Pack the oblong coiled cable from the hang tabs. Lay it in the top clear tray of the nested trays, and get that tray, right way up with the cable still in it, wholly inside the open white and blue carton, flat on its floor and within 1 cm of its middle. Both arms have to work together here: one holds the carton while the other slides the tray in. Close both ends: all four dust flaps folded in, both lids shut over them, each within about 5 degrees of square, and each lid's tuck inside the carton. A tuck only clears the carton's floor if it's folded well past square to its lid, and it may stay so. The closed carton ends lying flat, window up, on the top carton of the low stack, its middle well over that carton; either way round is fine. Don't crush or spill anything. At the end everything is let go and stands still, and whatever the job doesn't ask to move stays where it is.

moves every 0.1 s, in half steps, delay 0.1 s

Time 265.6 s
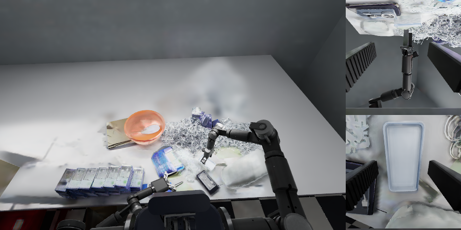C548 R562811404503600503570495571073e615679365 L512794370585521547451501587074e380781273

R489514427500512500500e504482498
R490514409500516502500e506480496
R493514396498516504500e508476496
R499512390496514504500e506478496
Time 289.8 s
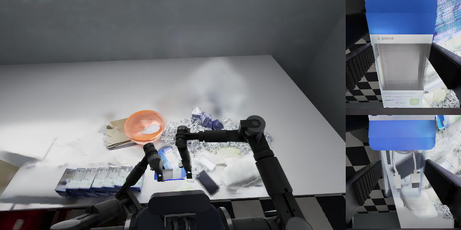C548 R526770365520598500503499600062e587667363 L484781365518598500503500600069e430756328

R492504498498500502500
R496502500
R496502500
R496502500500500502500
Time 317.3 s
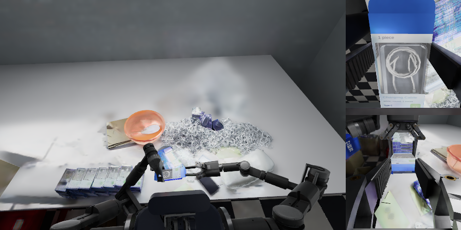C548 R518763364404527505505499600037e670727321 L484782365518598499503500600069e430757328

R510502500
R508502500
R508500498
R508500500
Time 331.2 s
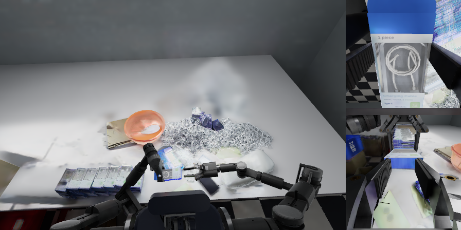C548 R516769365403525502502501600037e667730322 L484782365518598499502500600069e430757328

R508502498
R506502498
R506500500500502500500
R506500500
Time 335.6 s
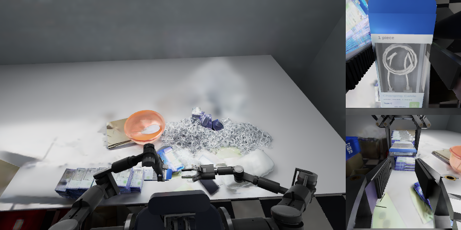C548 R505776365401516505504497600037e660742319 L484781366517599500497501400069e402737348

R435520481493500512500e445558487
R482502493
hold
hold
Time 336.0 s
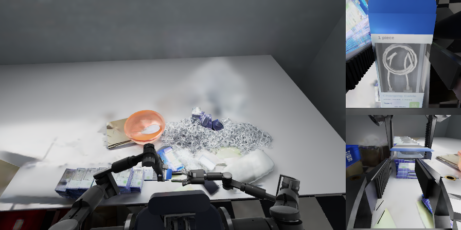C548 R496779362401511504504500600037e649753318 L484781366517599500497501400069e402737348

hold
R490496492
R483494483
R479492479
R485494485
R482498493
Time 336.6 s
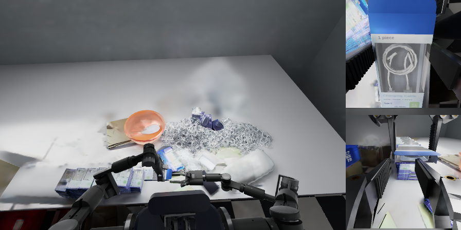C548 R493778359401511505505500600037e648754318 L484781366517599500497501400069e402737348

R476502501
R481500511
R493498524
R497498524
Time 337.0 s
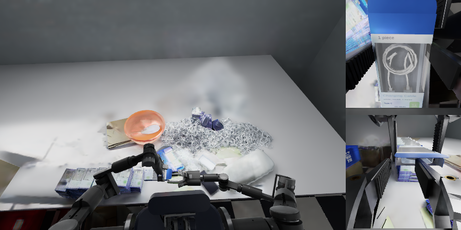C548 R490779361401511504504500600037e645755320 L484781366517599500497501400069e402737348

R495498522e486508503
R493500526e482508505
R491500520
R490502508
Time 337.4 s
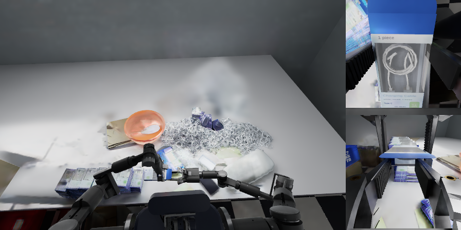C548 R489779365401511504504500600037e643756321 L484781366517599500497501400069e402737348

R496500502
R502498500
R514498501
R524498503
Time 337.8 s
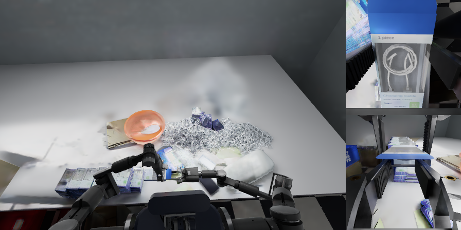C548 R489778366401511504504500600037e643756321 L484781366517599500497501400069e402737348

R524498503
R522498511
R519500519
R515500519
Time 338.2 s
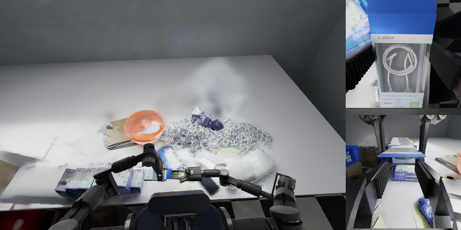C548 R493778367401511504504501600037e645754321 L484781366517599500497501400069e402737348

R505500522
R497500526
R495498522
R486500509
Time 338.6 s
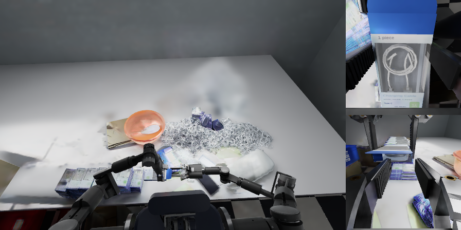C548 R494778372401511504504500600037e644754322 L484781366517599500497501400069e402737348

R476502503e478514503
R480502501
R490500492
R497500480
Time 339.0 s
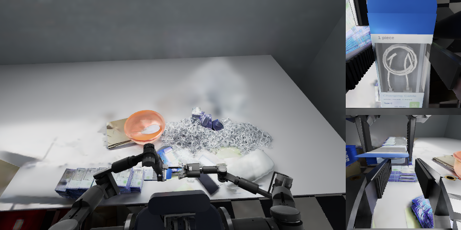C548 R491778372401511505505500600037e642755323 L484781366517599500497501400069e402737348

R499500478
R501502486
R499500488
R497500486
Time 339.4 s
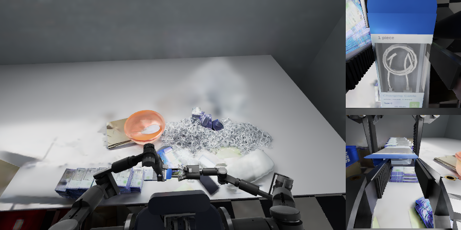C548 R490778369401511505505500600037e642756321 L484781366517599500497500400069e402737348

R497502484
R499502484
R498500490
R496500494
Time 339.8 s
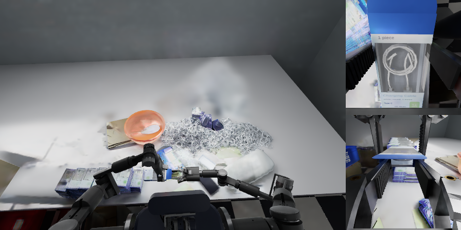C548 R490778366401511505505500600037e643757320 L484781365517599500497500400069e402737348

R492502496
R492502498
R492500500
R492500502
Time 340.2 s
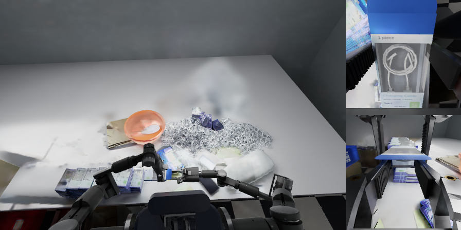C548 R489778365401511504505500600037e642757320 L484781365517599500497500400069e402737348

R496500500
R498498500
hold
R502500500
R504500498
R506500500
R506500500
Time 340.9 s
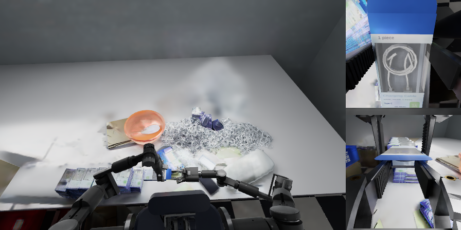C548 R488778366401511505505500600037e642757321 L484781366517599500497501400069e402737348

R506500500
R506500500
R504498500
R504498500
